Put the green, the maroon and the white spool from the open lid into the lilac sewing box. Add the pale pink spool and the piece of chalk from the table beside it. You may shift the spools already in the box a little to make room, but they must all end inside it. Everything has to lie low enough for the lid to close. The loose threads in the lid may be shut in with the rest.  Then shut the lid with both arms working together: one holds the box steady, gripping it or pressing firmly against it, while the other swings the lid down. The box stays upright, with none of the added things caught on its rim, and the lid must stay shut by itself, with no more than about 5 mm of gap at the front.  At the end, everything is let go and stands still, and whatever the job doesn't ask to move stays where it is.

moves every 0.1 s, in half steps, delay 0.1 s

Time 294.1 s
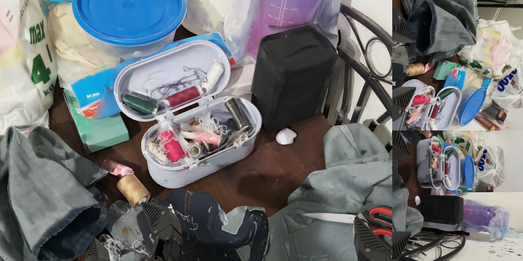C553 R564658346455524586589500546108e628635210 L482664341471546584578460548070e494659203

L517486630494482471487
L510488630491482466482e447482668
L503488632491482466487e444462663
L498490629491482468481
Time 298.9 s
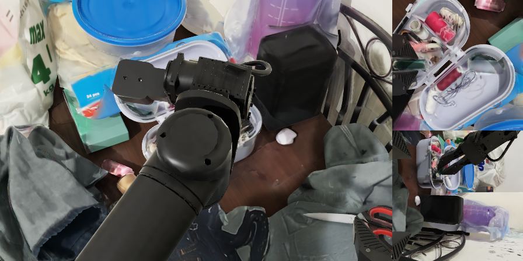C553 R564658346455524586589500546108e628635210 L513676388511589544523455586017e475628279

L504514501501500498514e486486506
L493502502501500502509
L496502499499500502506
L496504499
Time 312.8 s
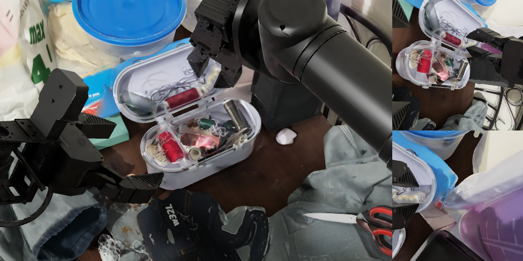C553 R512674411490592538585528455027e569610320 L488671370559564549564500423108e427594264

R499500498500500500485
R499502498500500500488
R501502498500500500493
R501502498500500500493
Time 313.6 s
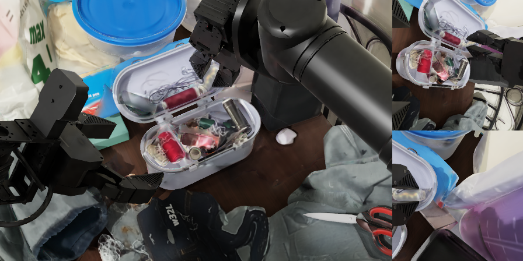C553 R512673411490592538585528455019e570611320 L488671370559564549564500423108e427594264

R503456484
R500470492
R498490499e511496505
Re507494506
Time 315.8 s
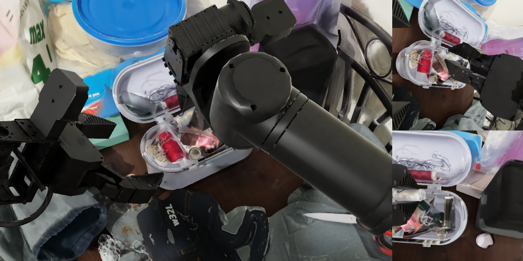C553 R505674391489594534551534421019e570625311 L488671370559564549564500423108e427594264

R501510496498500499508e512494510
R507502504502502499505
hold
R502504499
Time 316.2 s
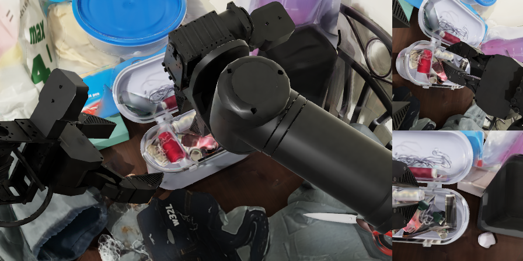C553 R504676390489594534551534421027e571625312 L488671370559564549564500423108e427594264

R504504499
R504502499
hold
hold
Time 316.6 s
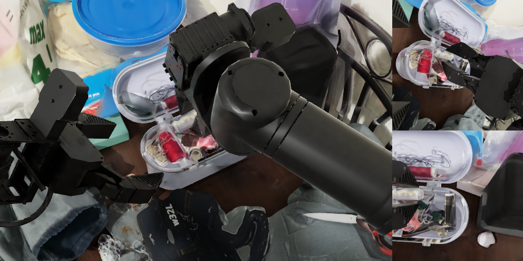C553 R505676390489594534551534421027e571625312 L488671370559564549564500423108e427594264

hold
R501492498
R501486496
R503468497498498499500
R504452499499494498500e519472526
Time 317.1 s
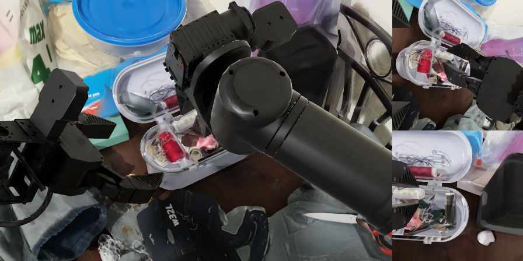C553 R505675389489594533551533421027e572624313 L488671370559564549564500423108e427594264

R518462503496474493500e545468538
R536480504493458488500
R551496504492452485509
R547498503489452486509
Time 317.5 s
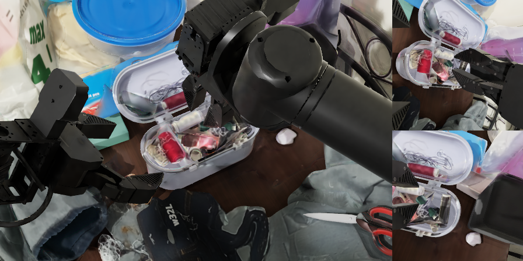C553 R511670388489596524572524435028e581618319 L488671370559564549564500423108e427594264

R549498504489452486508e547452532
R550498506491450487500e542446533
R557498512496450486500
R555500510495450488500
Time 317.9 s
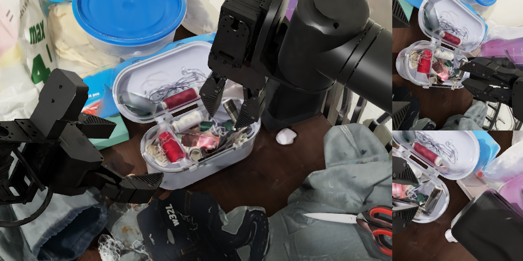C553 R519671387491599514591514461036e588612324 L488671370559564549564500423108e427594264

R554500509496448491509
R553498511496448493509
R555498512498450493507e493442517
R552498513500450492500e482440513
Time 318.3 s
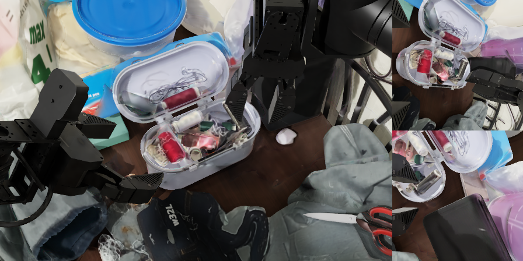C553 R531672388492599506600508504044e589602327 L488671370559564549564500423108e427594264

R560498517505448491500
R556496516506448493500
R552496515506454493500
R546494513506458493500
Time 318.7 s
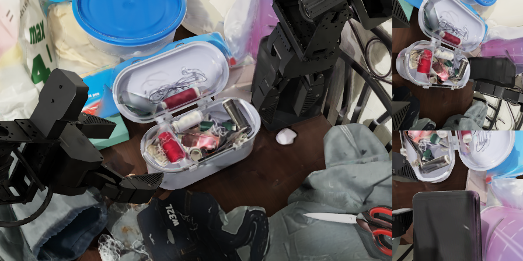C553 R541674390494600507593503536044e586593329 L488671370559564549564500423108e427594264

R527494508503476497500
R512494503501494498500
hold
hold
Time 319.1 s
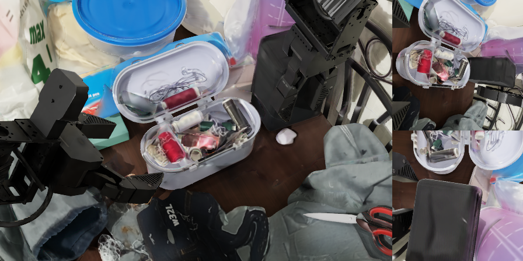C553 R546673392495600508587500549044e587589329 L488671370559564549564500423108e427594264

R496496499
R496496499
hold
hold
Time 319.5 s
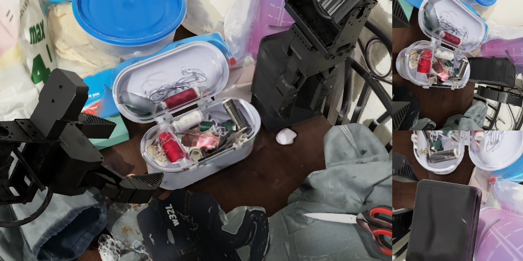C553 R545673392495600508587500549044e586589329 L488671370559564549564500423108e427594264

hold
R501528496499500498500
R502556494497502497500
R502574494
R502576499
R502570501
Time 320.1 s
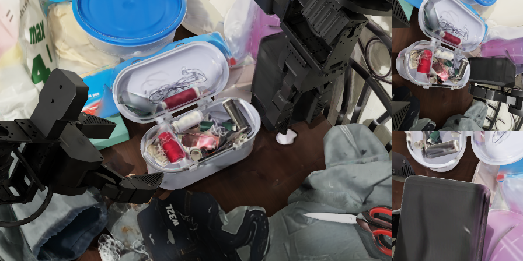C553 R545683392496600507588500548044e584592329 L488671370559564549564500423108e427594264

R500562500502500501500
R500544500e503522497
R503532497
R502516501
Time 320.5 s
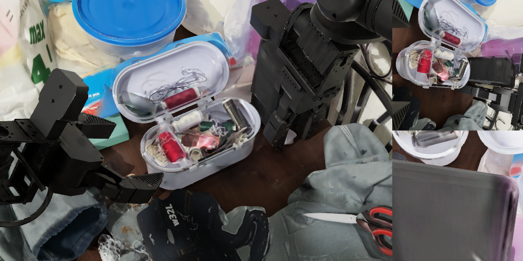C553 R545694392495600508588500548044e581597327 L488671370559564549564500423108e427594264

R501508498
R501504498500500500483
R501504498500502500482
R502506499500502500486
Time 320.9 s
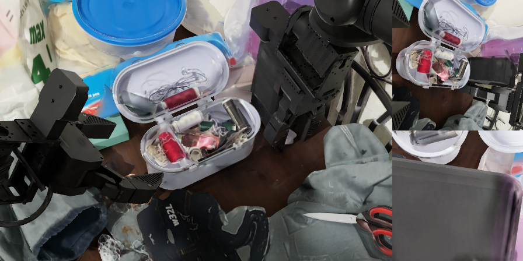C553 R545694392496600508588500548038e581597327 L488671370559564549564500423108e427594264

R501508496498500499493
R501508496498500499493
R502508499500500500493
R503478497498500499490
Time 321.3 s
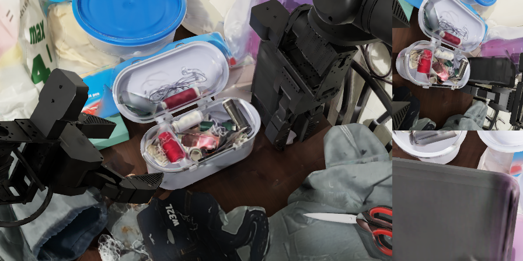C553 R545694392496600508588500548035e581596327 L488671370559564549564500423108e427594264

R504450495
R498420499498500499490
R498412499
R498416501498502501490
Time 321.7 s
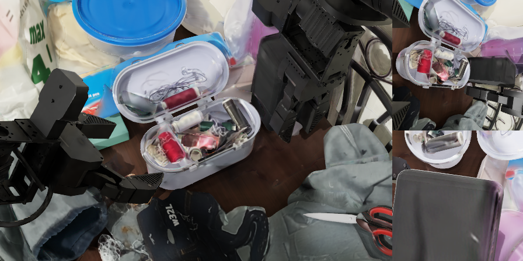C553 R546681390498600506587499549035e582591328 L488671370559564549564500423108e427594264

R498426499e487456501
R499456504
R503486505e494488500
R504500501
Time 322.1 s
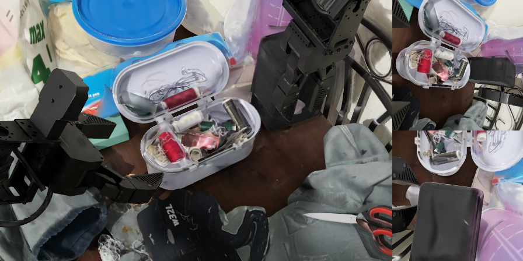C553 R546672390497600505588501548035e582586329 L488671370559564549564500423108e427594264

hold
hold
hold
R474500495502508499490
R451498490506516500490
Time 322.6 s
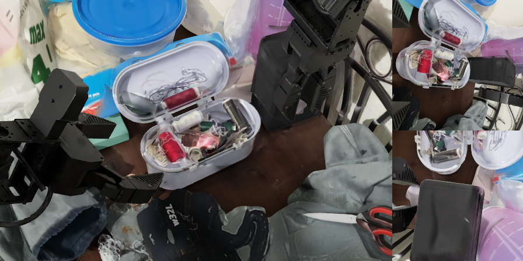C553 R546671391498600506588499547035e583587329 L488671370559564549564500423108e427594264

R414504481512526508490e544566500
R401506482516532509490
R399508483520532510490
R402504494525532514490
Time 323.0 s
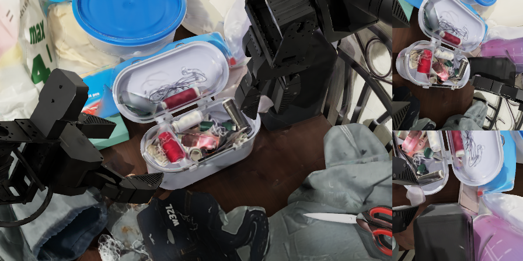C553 R529670390498598518596497528035e587597328 L488671370559564549564500423108e427594264

R442518498518520509490
R474534495507506504490
R494534498
R499530498
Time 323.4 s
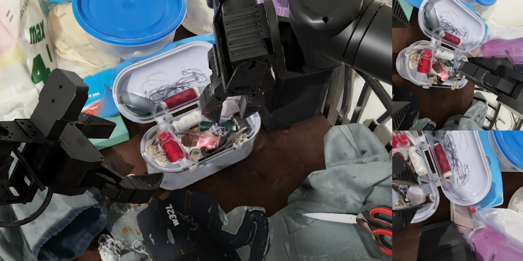C553 R519674390495596529599500516035e588604327 L488671370559564549564500423108e427594264

R502518499500502500514
R502510499500502500512
R500504500500500500510
hold
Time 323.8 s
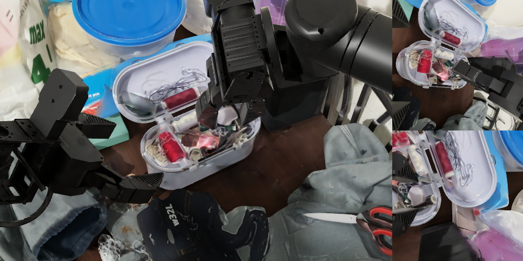C553 R518677390495596529599500516044e588605326 L488671370559564549564500423108e427594264

hold
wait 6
R501492498
R501484496
R494464500502498501500
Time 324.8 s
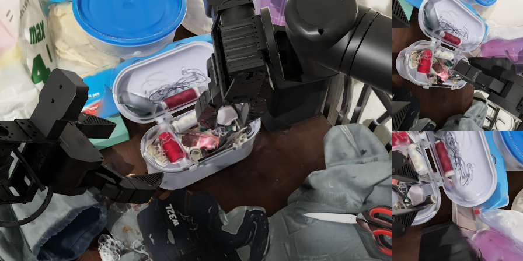C553 R518676389496596529599500516046e588605326 L488671370559564549564500423108e427594264

R490448507504494501500
R454458530513474506519
R422476548521456508519
R426486545519458506526
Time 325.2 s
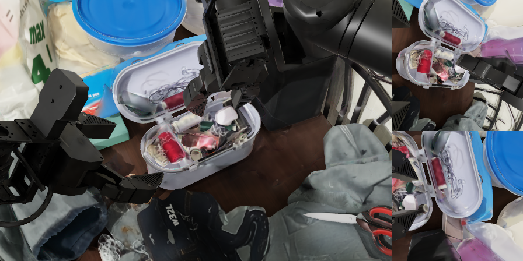C553 R509670394486593535594502534060e584600327 L488671370559564549564500423108e427594264

R438486542518464503517
R469490527510482501510
R493494508
R503498503
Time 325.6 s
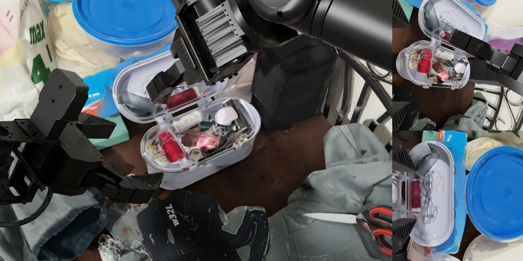C553 R501668399479590539588500548076e577595327 L488671370559564549564500423108e427594264

hold
hold
R494516507
R488534513500498500500
R487540515
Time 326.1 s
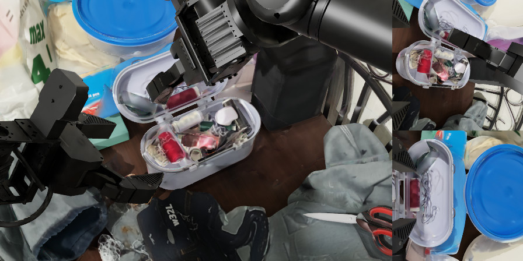C553 R501671400478590539588500548076e575595326 L488671370559564549564500423108e427594264

R491534516
R496524513
R497518512
R498508508
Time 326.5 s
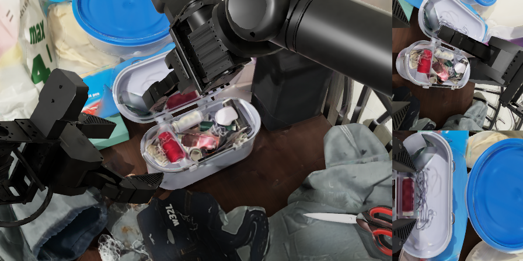C553 R499677402478590538587500549076e568595324 L488671370559564549564500423108e427594264

hold
R501498504502500501479
R501498504502500501479
R503500503500500500484
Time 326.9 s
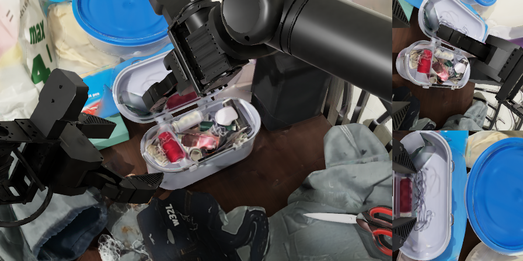C553 R498678403478590539587500549068e566595323 L488671370559564549564500423108e427594264

R502500501500500500493
R502500501500500500493
R500500500500500500493
R501496498
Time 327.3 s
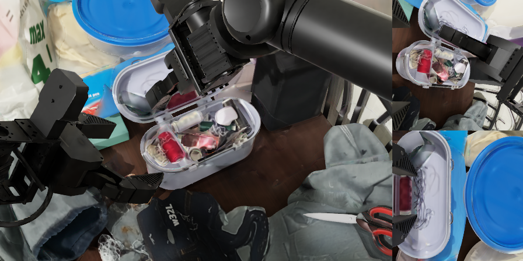C553 R499678403478590539587500549063e567595323 L488671370559564549564500423108e427594264

R501488498
R499482496
R501478496
R502468492
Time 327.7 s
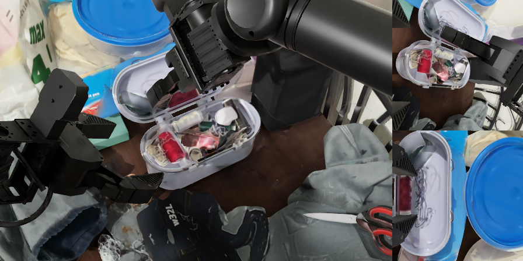C553 R499675402479590539587499549063e569595324 L488671370559564549564500423108e427594264

R505462489
R500474494
R497488497
R499496498
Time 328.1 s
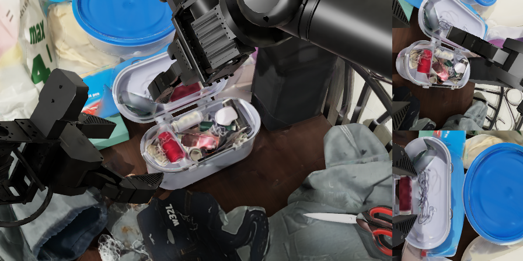C553 R500671401479590539587499549063e573594326 L488671370559564549564500423108e427594264

hold
hold
hold
R510498488498518501490
R519498476496536501490
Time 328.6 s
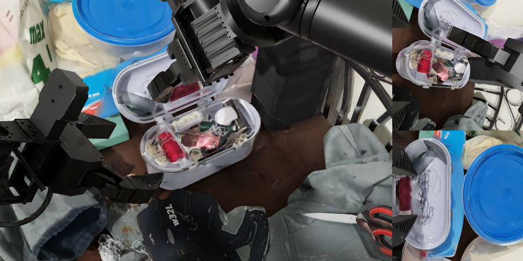C553 R501670401480590540589499546063e574595326 L488671370559564549564500423108e427594264

R523506465493544502490
R522506459493548502490
R524506459494548500490
R522504459493548502490
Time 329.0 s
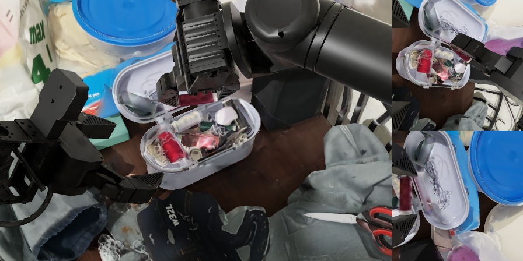C553 R507670395494591541599500514063e579603325 L488671370559564549564500423108e427594264

R524504459493550502490
R524506459493550502490
R511524470496530501490
R501538484498512501490e499504498
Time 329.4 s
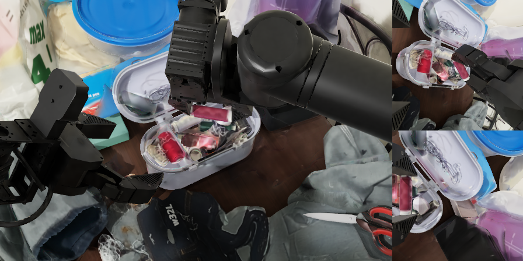C553 R512671387508593537598500478063e580610323 L488671370559564549564500423108e427594264

R502538492e503494503
R508526502
R503512503502500499514
R501504502501502498512
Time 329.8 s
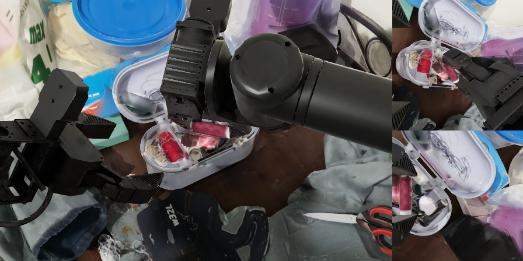C553 R512677386508593536597500476064e580611323 L488671370559564549564500423108e427594264

R500502500500500500510
hold
hold
hold
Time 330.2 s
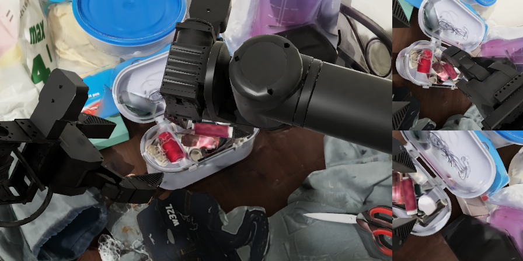C553 R512677386509593536597500476074e580611323 L488671370559564549564500423108e428595264

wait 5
R501494498 L509526511
R499486496 L519550520
R496468501501504504500 L527560520
R491452508502508509500 L525556522500498500500
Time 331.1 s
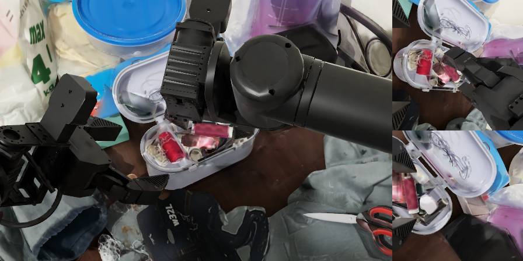C553 R512676385509593536597500476074e581611323 L490677372559564549564500423108e431598267

R480456527504520522488e507474512 L527544522
R467468542506532537488e506482508 L529536521
R470472552508536538480 L528530525
R470476547507536540485 L529532523
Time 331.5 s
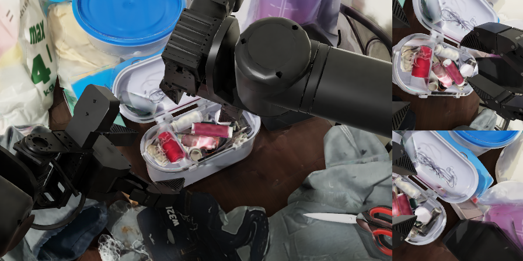C553 R507668392497592538590519460064e582608324 L495685377558564550565500424108e438604272

R466480544505536541480 L517520513
R466482540505534541486 L507506504
R465482542505536541481
R465482542505536541486
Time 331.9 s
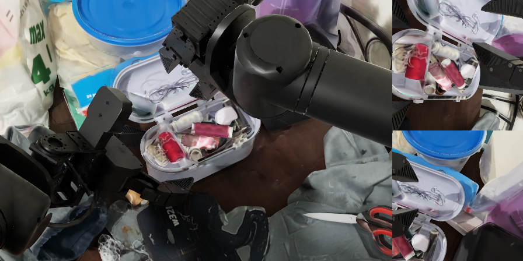C553 R501663402481587546567546441042e580611323 L498689379558564550565500424108e442607275

R466484538503532538483
R472486533503528534488
R485494516501516519493e487498496
R493500502498504506500e498494501
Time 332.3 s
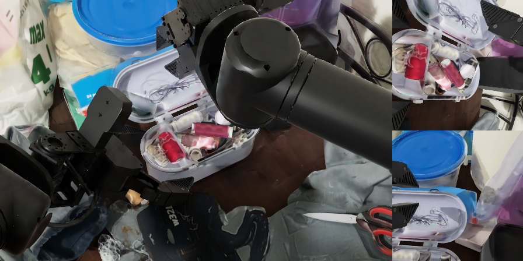C553 R495660409471579554540561431024e575614320 L498688379558564550565500424108e442607275

R499496502
R499494502
R499496502
R499496502
hold
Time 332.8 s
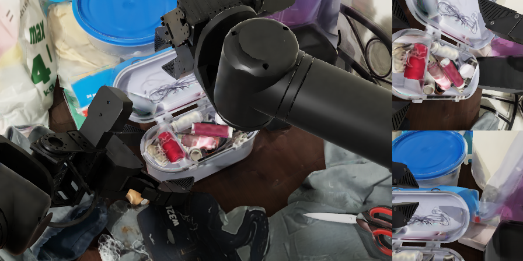C553 R494661409470579554538561431023e575613320 L498688379558564550565500424108e442607275

hold
hold
hold
R495514511 L500500500500500500469
R492530521 L500500500500500500469
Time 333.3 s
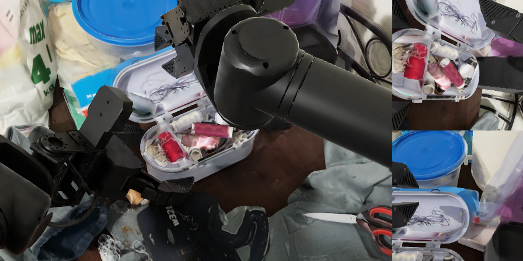C553 R494661410470579554538562431023e574613320 L498688379558564550565500424106e442607275

R491534518 L500500500500500500473
R489528516 L500500500500500500485
R491522510 L498500499500500500491
R495520503 L500500500500500500491
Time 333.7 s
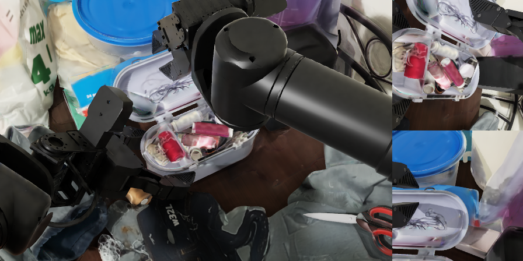C553 R493667414470579554538562431023e570612319 L498688379558564550565500424087e442607275

R500516494 L500500500500500500491
R504514487
R509514484e525508507
R511516484e527506508
